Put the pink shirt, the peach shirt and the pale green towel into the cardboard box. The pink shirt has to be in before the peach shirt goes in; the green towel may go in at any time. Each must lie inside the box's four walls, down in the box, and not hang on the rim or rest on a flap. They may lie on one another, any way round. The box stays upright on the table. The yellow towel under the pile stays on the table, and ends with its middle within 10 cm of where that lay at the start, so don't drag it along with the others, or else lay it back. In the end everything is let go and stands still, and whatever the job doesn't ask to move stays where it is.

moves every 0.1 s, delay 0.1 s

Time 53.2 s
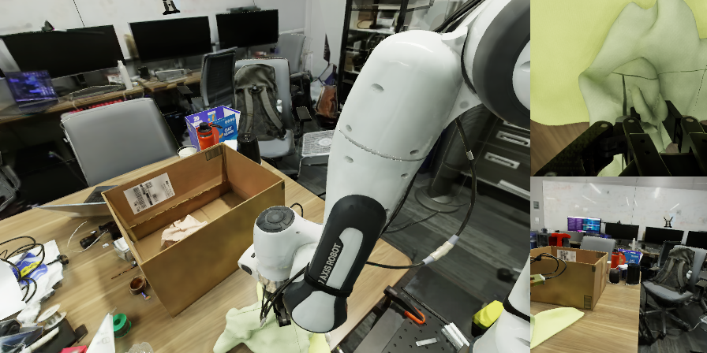C536 R500670331499600500519500402023e560510309

R502453499
R503436499
R505424498
R507416497
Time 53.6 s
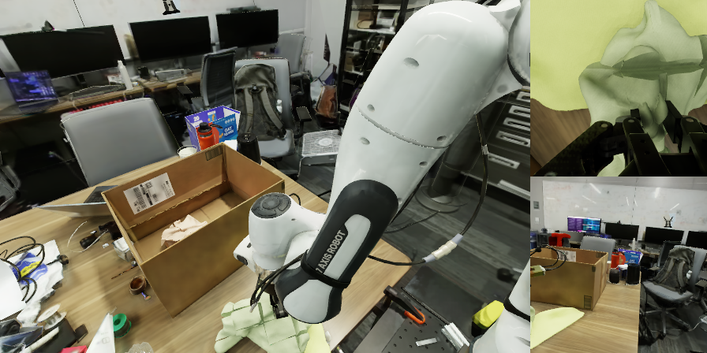C536 R498660332500600500519500402023e566506305

R509412496
R510412496
R509413495
R508420494
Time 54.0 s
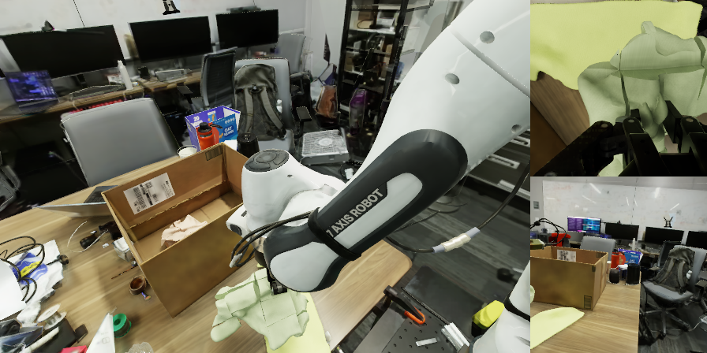C536 R498637333500600501519501402023e583500292

R507427493
R505450492
R504471492
R504488492
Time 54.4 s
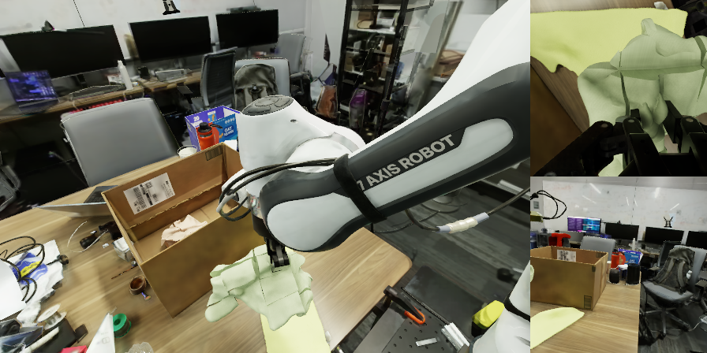C536 R499617333499600502519502402023e595499283

R503497492497501499490
R502499492497501499490
R501499494
R500498496
